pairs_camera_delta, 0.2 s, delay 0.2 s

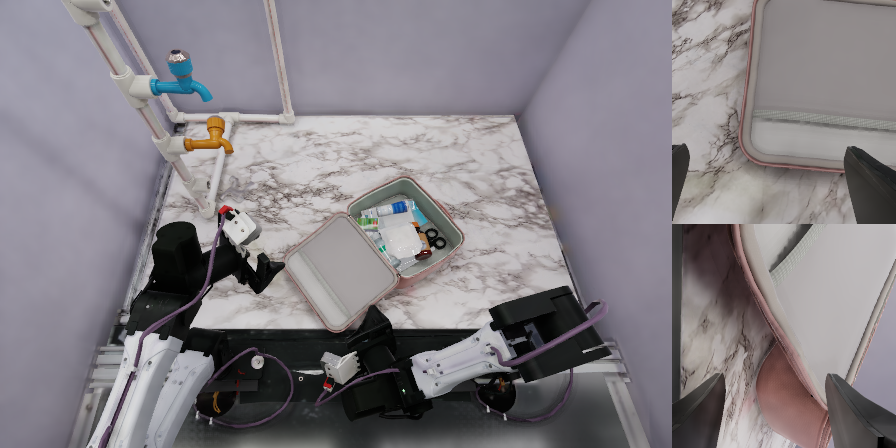R 82 219 789, -37 -46 81, -19 -81 -55, 58. L -145 53 718, 70 -37 61, 66 65 -37, 89. Camera 852, 0 -49 -87

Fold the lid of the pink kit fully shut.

R: position x=-41 y=-36 z=+1 rotation rx=-1.9 ry=-3.6 rz=+4.9 grip=-2 | L: grip=+1
